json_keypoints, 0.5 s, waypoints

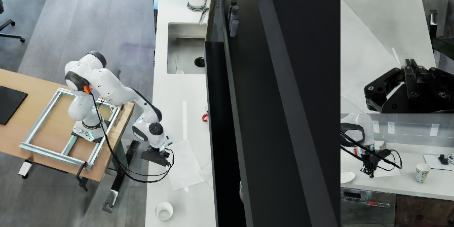R 481 -113 31, 1 0 -100, -100 6 -1, 6. Camera 758 -748 1570, -17 52 -84, 95 31 0
{"arm": {"points": [479.2, -113.4, 151.1, 493.8, -113.7, 31.3, 467.4, -112.2, 31.0]}}

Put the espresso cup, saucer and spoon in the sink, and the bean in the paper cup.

{"arm": {"points": [473.1, -111.3, 182.3, 483.2, -111.9, 62.3, 463.2, -110.9, 62.3]}}
